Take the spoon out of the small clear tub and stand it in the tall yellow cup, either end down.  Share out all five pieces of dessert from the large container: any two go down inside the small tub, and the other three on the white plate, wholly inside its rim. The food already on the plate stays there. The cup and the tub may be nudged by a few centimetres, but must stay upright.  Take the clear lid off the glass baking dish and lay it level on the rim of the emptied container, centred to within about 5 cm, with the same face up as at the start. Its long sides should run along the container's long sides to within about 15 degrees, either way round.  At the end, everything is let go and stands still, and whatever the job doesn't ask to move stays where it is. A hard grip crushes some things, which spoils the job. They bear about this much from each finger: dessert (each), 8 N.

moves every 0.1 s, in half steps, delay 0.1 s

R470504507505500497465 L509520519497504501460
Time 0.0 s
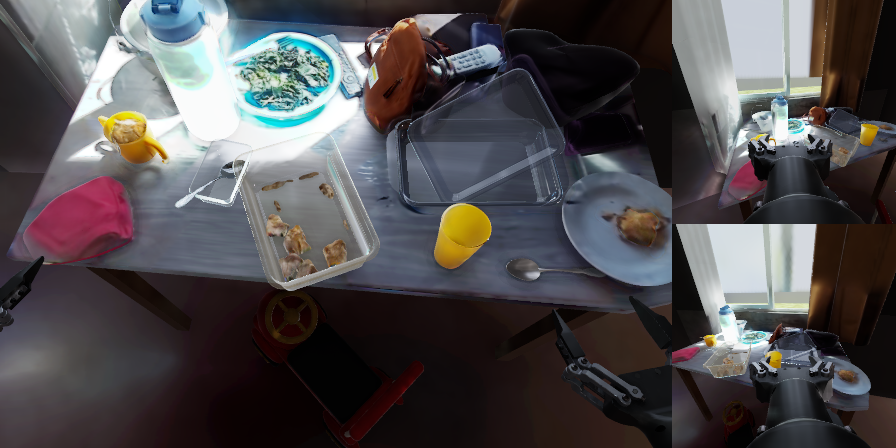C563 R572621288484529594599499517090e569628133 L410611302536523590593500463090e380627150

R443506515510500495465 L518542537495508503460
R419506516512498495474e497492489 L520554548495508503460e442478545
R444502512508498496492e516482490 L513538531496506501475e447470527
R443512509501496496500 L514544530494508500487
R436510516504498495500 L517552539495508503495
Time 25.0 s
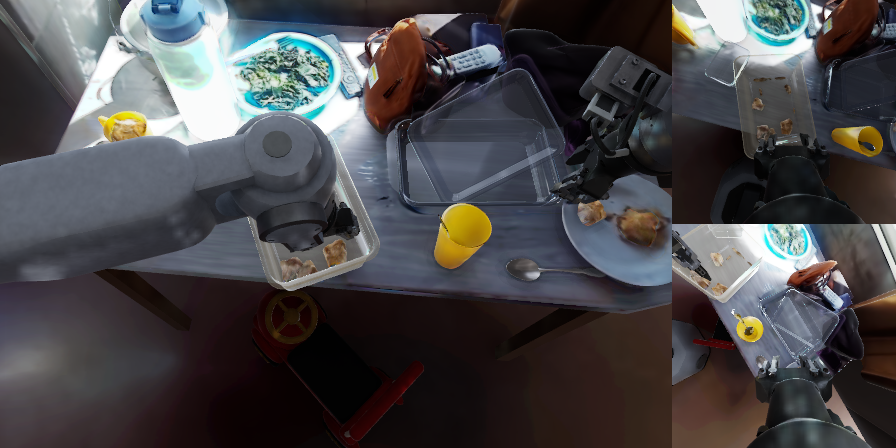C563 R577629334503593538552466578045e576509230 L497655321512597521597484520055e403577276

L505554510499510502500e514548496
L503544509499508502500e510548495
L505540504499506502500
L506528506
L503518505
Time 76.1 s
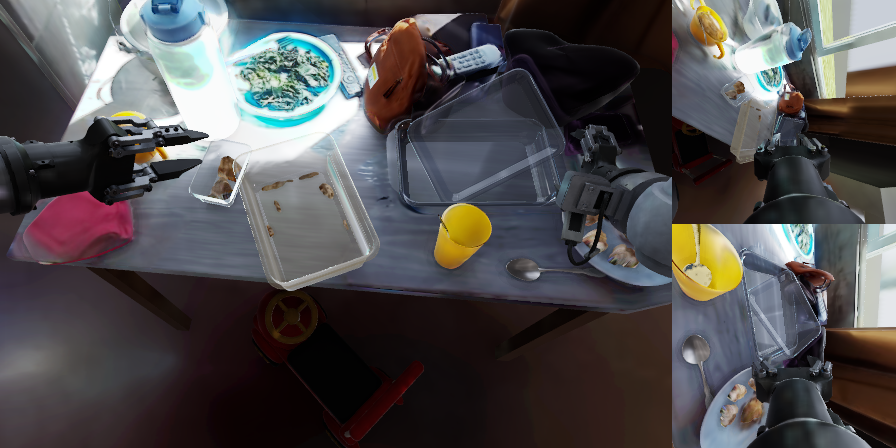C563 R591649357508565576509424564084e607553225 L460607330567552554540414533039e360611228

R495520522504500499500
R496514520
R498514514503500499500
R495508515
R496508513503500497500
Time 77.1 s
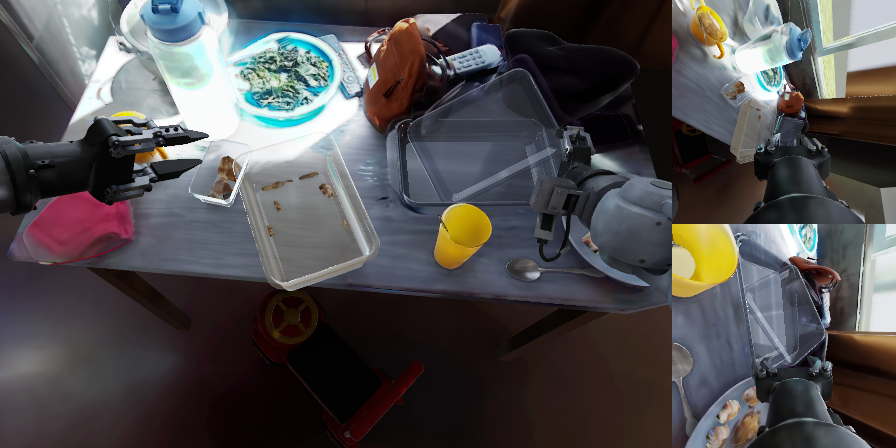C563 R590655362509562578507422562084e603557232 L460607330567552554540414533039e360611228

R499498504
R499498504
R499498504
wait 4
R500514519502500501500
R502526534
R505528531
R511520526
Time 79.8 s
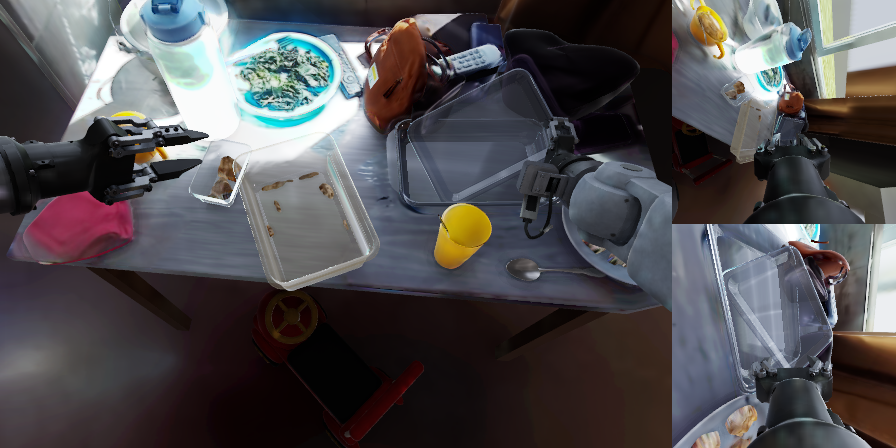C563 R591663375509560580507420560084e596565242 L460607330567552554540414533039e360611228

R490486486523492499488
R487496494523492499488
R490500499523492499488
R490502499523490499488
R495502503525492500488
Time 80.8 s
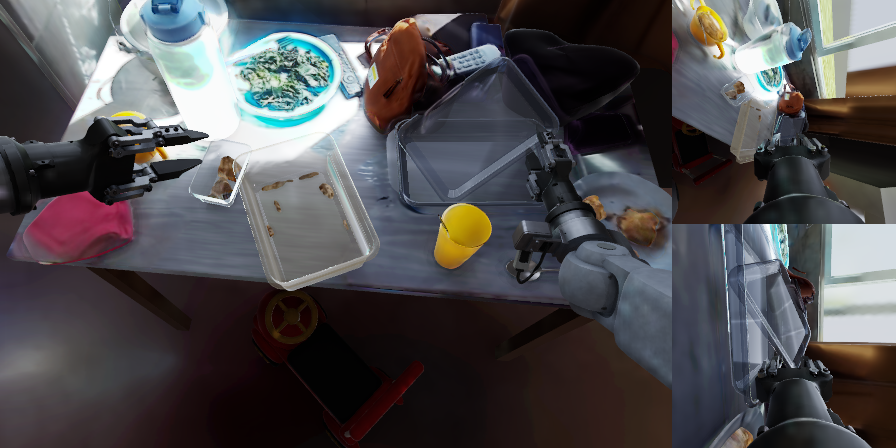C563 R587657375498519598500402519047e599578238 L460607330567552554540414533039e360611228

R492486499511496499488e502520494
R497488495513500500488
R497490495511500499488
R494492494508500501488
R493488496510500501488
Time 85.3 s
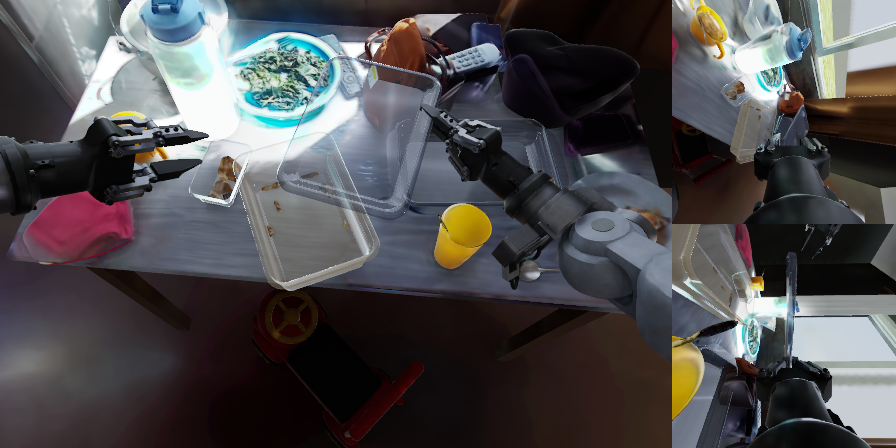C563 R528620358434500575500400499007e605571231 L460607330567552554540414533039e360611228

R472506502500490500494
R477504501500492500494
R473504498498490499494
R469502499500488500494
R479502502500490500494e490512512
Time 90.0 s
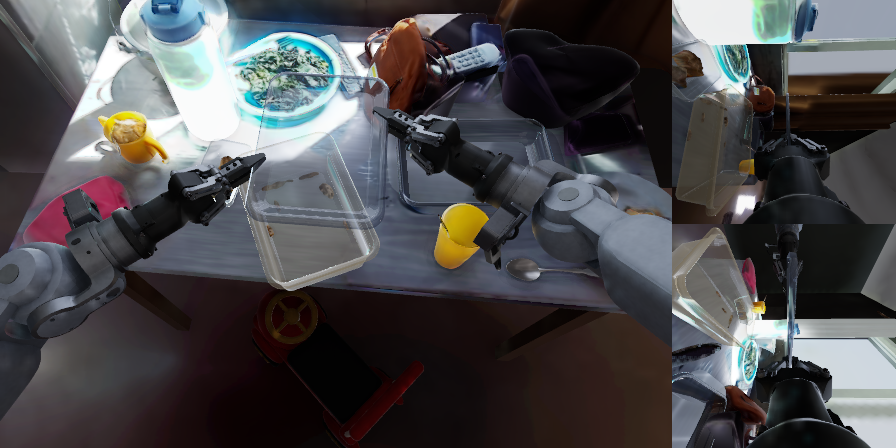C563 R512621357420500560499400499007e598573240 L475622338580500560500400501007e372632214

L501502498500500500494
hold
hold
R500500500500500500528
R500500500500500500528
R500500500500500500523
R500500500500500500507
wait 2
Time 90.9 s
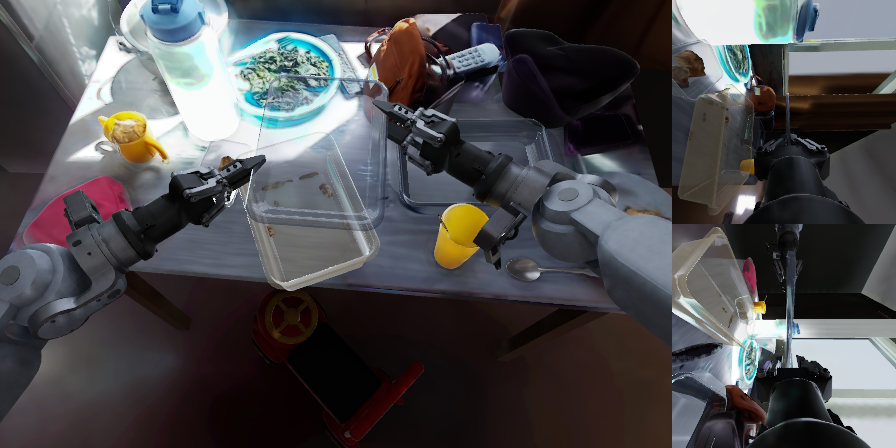C563 R512621358420500560499400499033e599573239 L475623338580500560500400501007e372632213

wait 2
R522496484
R544494466
R554486461494502494500 L492518487500490500494
R543480463488500486500 L486538472500480500494
R526462470485500481500 L487556456498478499494
R520460477480500477500 L487552454498478499494
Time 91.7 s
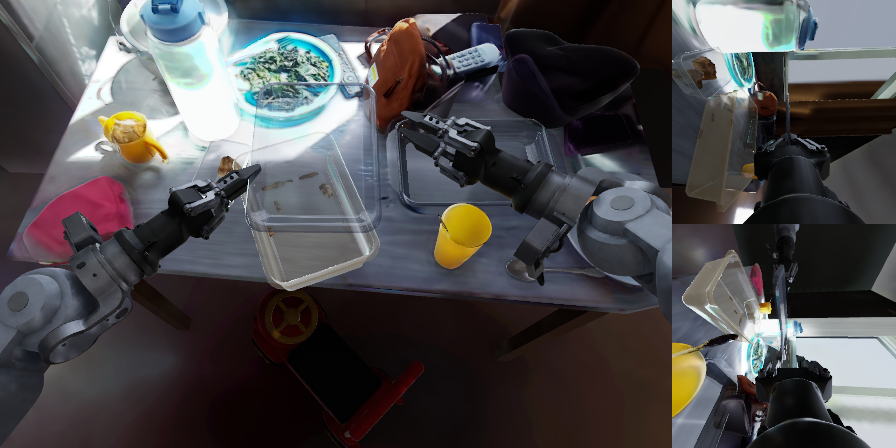C563 R523619351421510561491401505033e606567230 L473627335573500568500400500007e372633207

R514456477481500475500 L487552456498478499494
R517456480481500473500e516462461 L489550457498478499494
R515462480482500478500e512470470 L487548460498478499494
R511460485486500483500 L492540464498482499494
R508470488490500484500 L494534471498486499494
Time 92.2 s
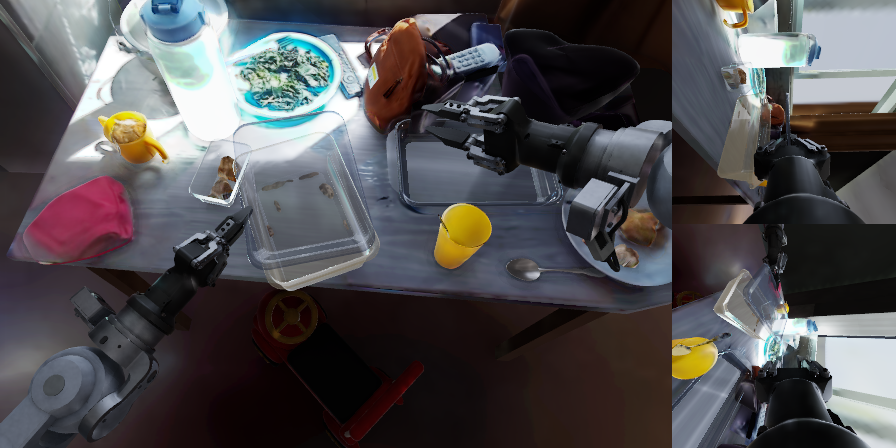C563 R528611346427538557470407524033e610557221 L468638326558500581500400500007e374636191

R502484492494500492500 L497520482498494499494
R502488492495500494500 L498518487498494499494
R507492492492500491500 L495516488500492500494
R504486493494500492500 L498520485500494500494
R502488494496498492500 L498516487500494500494
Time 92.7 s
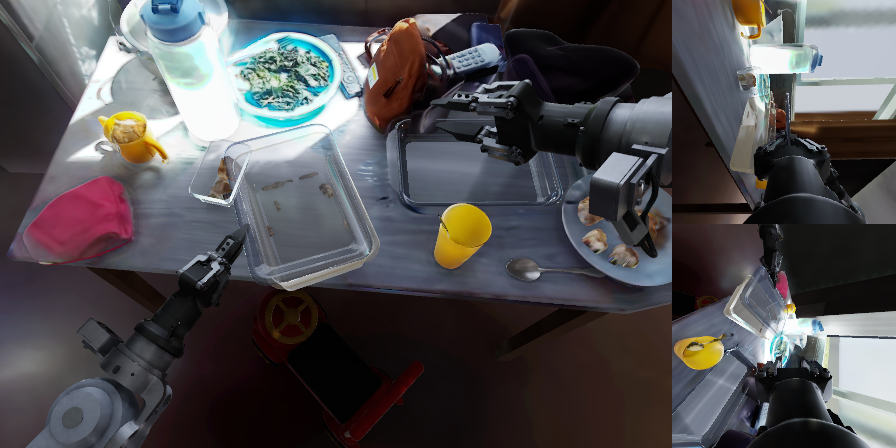C563 R530608344431548555463412530033e610552219 L467643322551500586499400500007e376638184

R502492494496500492500 L495516488498494499494
R503490497495500494500 L498516487498494499494
R502490494495500494500 L497514489
R501494496497500495500 L501512492500496500494
R501496498e502506501 L499508496
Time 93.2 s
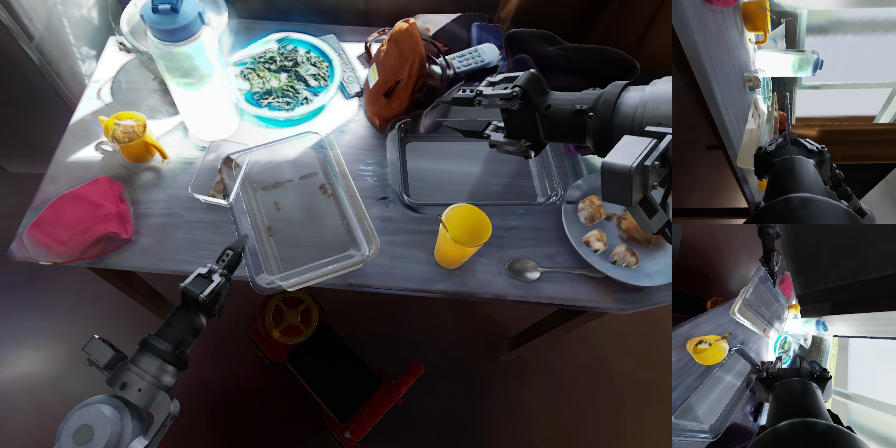C563 R532606343434554553458416533033e609549219 L466646319547500588499400500007e378638181

R497500497 L501506496
L498506499
L500504500
L500504500
L498504499
L498504499
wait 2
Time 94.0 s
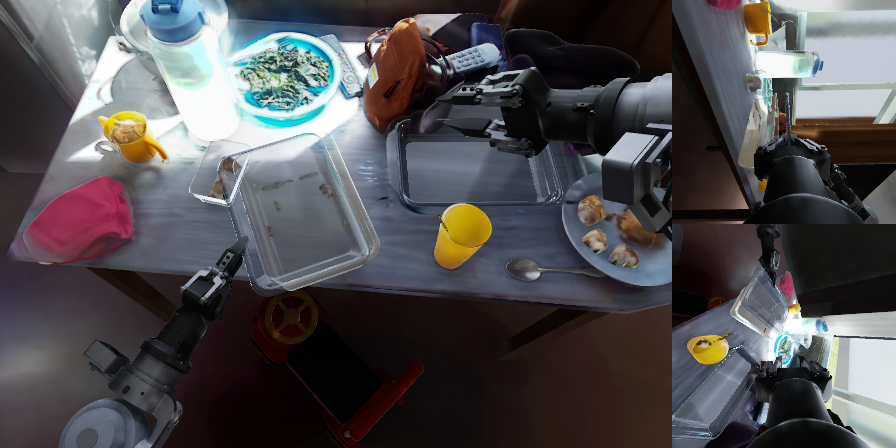C563 R531605343435554553457416533033e609550219 L466646319546500589499400500007e378638180

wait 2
L500512500500502500494
L502520501
L502524501
L504516501500502500494
L504510501
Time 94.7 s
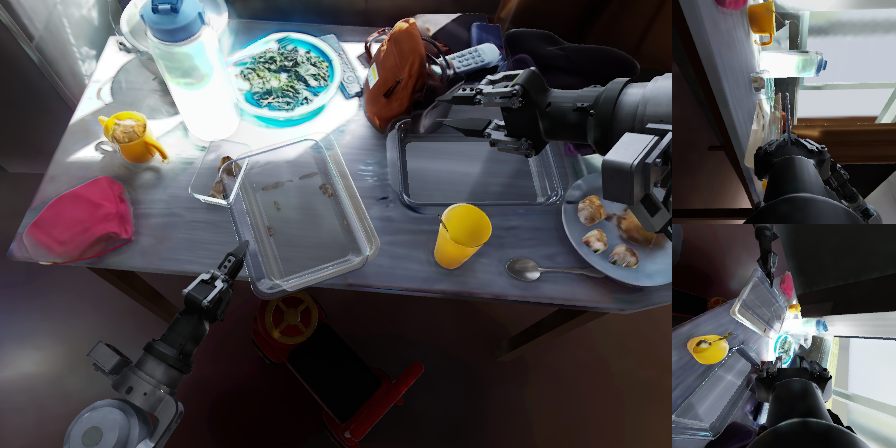C563 R531605343435554553457416533033e609550219 L466651319547500588499400501007e378639180

L501508503
L502510501
L504512501
L504508501
hold
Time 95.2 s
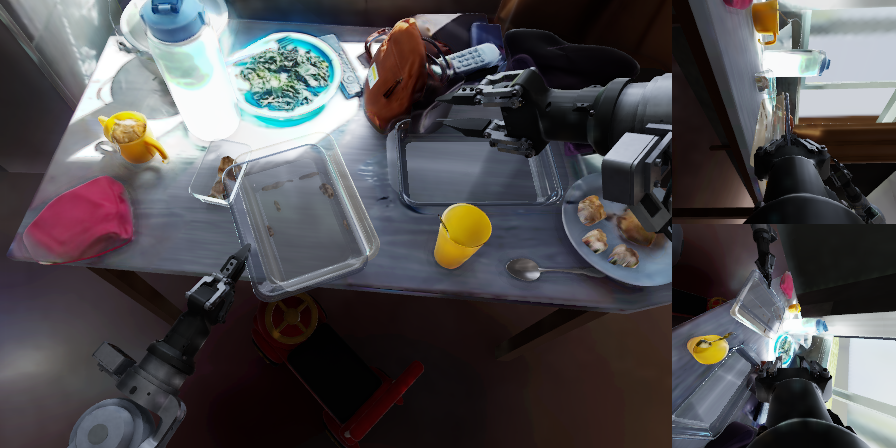C563 R531605343435554553457416533033e609550219 L466654319548500588500400501007e379639180

hold
L502496501
L502496501
hold
L502498501500502500520
L502500501500502500520
L498500499500500500517
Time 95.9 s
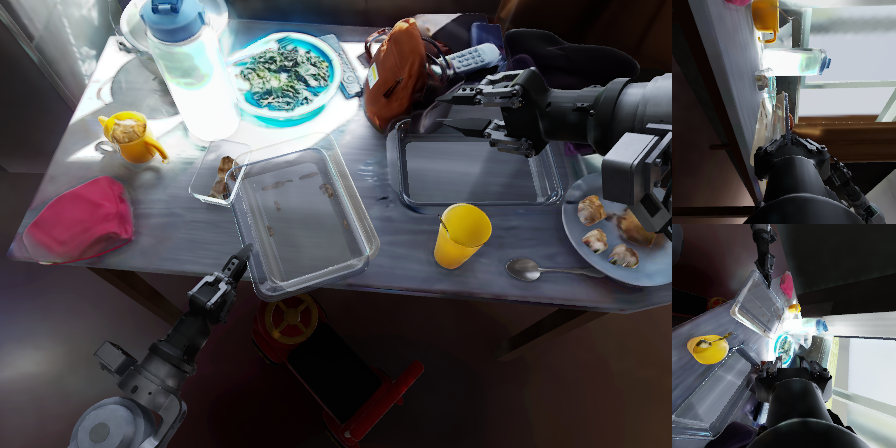C563 R531605343435554553457416533033e609550219 L466653319548500588499400500015e379639180

L498502499498500499505
hold
hold
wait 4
L482500484
L463500470
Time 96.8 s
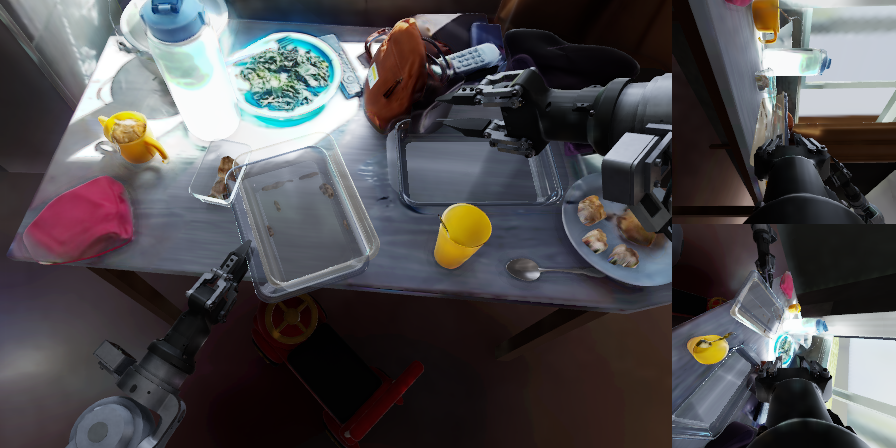C563 R531605343435554553457416533033e609550219 L466653319548500588499400501026e378638180

L468500450494498505500
L483496436492498506500
L506488427487498507500
L517492428482496509500
L525484428483496507500e498480453
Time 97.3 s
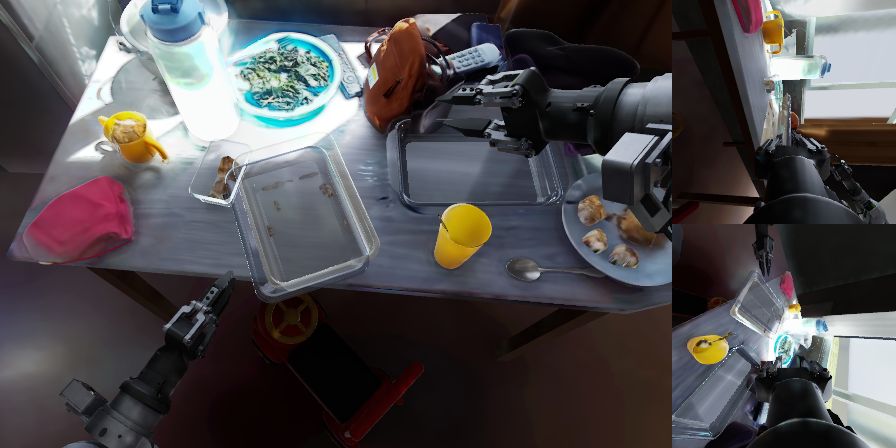C563 R531605343435554553457416533033e609550219 L461654305546510588504401509026e371631170

L539486437486498506500e514496462
L550486447488496505500
L550488480494498500500
L546492508
L527496534
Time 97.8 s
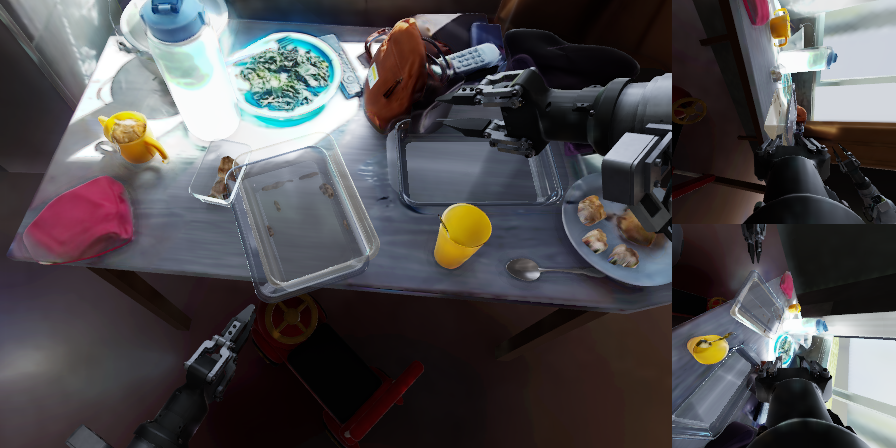C563 R531605343435554553457416533033e609550219 L470652294543522588508402520026e375631165

L519500540
L515500540
L515500540
L509502524
L503502509
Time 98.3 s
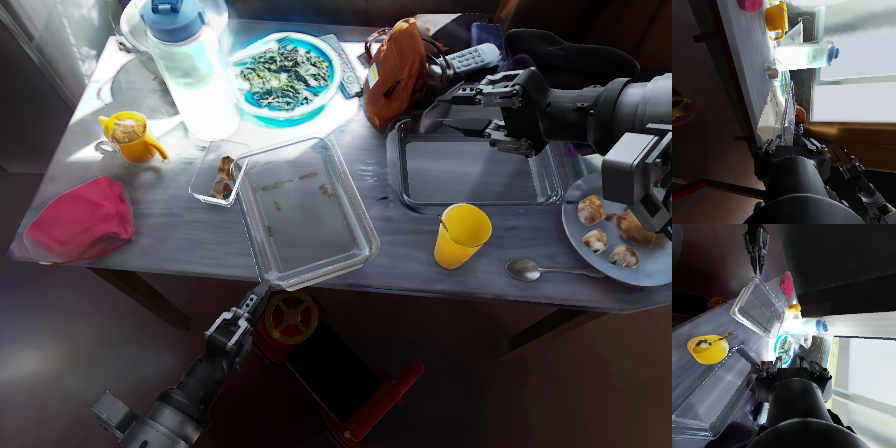C563 R531605343435554553457416533033e609550219 L475651303543521588508402520026e380637171

L491484476
L477464453
L467428445e464454449
L464404449e464452453
L478430470
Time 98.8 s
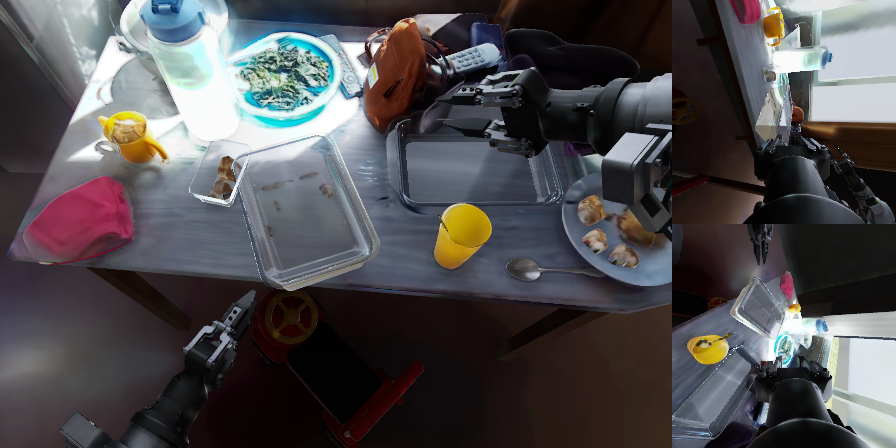C563 R531605343435554553457416533033e609550219 L470643295543522588509403521026e376633166

L495472490
L498498499
hold
hold
hold
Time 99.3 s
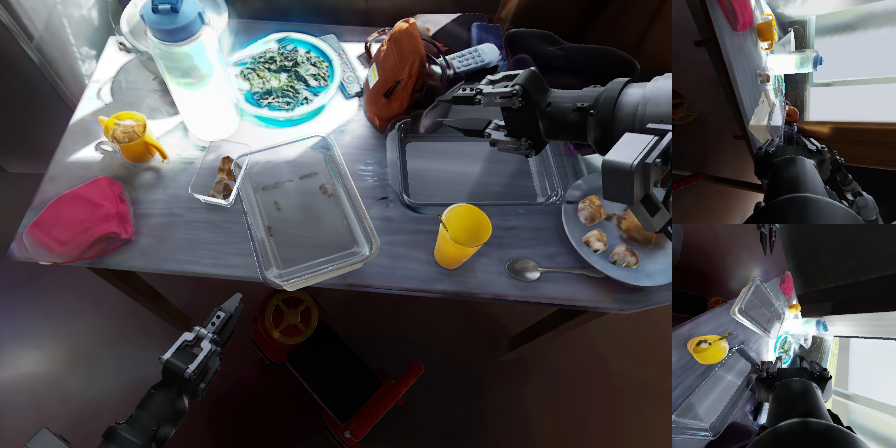C563 R531605343435554553457416533033e609550219 L468636292543521588508402520026e373629163

hold
hold
hold
hold
hold
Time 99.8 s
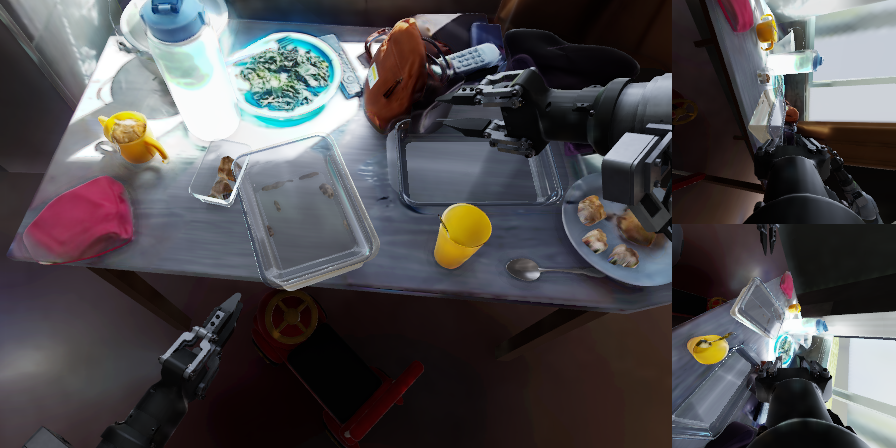C563 R531605343435554553457416533033e609550219 L468636292543521588508402520026e373629163

hold
hold
hold
hold
hold
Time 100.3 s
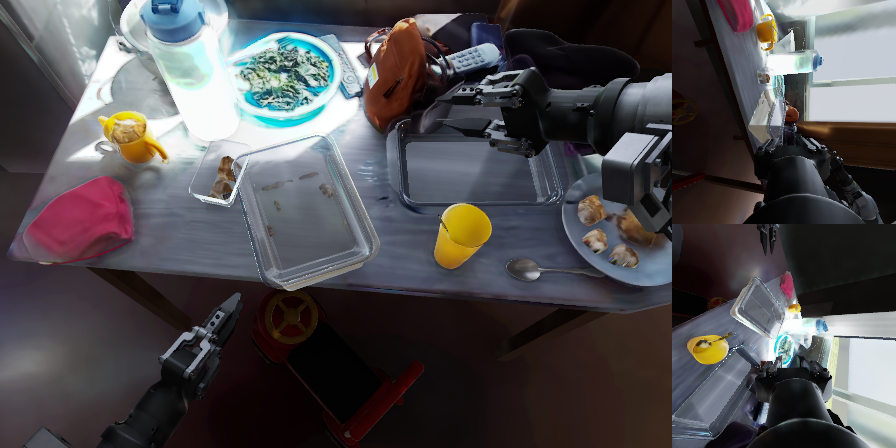C563 R531605343435554553457416533033e609550219 L468636292543521588508402520026e373629163

done
